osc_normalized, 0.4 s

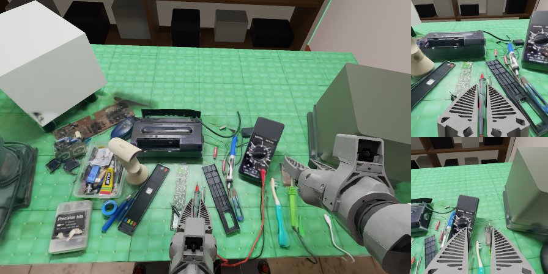R 622 -206 179, 66 -9 -74, -14 -99 0, 50. L 566 35 25, 81 -5 -59, -6 -100 0, 17. Camera 416 44 620, 53 -5 -85, -2 -100 5

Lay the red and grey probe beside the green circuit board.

[0.000, 0.000, 0.000, 0.000, 0.000, 0.000, 0.16, -0.001, 0.001, -0.013, -0.002, 0.005, 0.000, 0.53]
